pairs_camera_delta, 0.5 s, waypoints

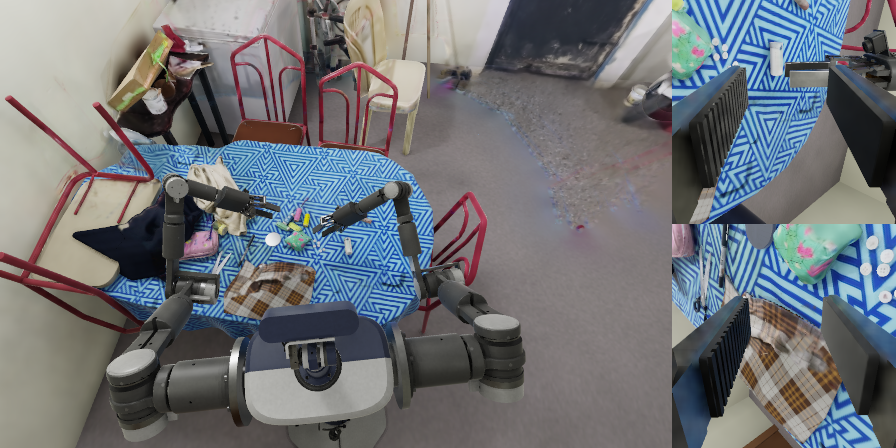R -59 29 1333, -71 40 58, 70 28 66, 39. L -218 -41 1253, 78 24 58, 62 -44 -65, 42. Camera 1322, -2 -48 -88

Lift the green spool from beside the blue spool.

R: position x=-8 y=-2 z=-3 rotation rx=-0.7 ry=-2.6 rz=+2.0 grip=-1 | L: position x=+2 y=+0 z=+2 rotation rx=-0.6 ry=-0.4 rz=-0.2 grip=+2
